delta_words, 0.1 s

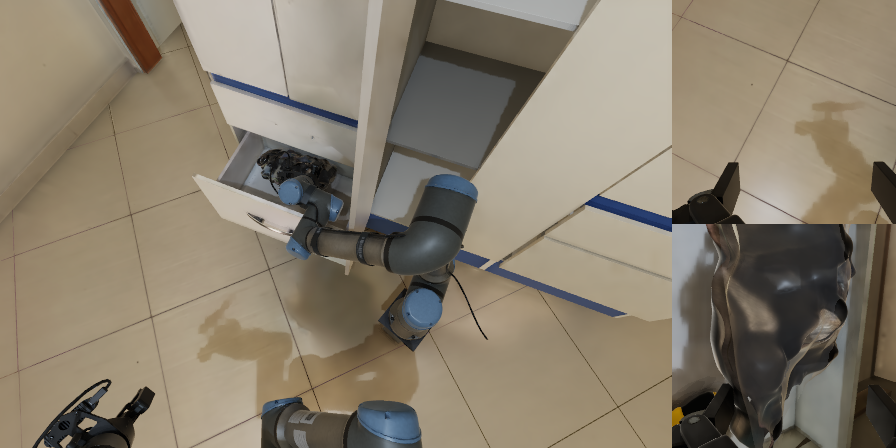R -69 1092 674, 22 76 61, 27 -65 71, 88. L -462 827 -78, -38 87 31, 65 1 76, 88. Camera 1301, 0 91 41, 100 0 0

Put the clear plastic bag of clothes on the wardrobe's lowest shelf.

R left 2 away 1 ccw 2 tipright 1 close 1
